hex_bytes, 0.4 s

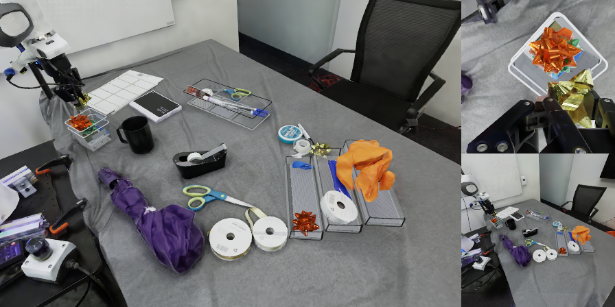R -502 456 763, 11 99 1, -10 0 99, 33. Camera 614, -4 68 74, 100 6 0

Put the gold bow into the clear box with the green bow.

7FF7C6907800800800FFD
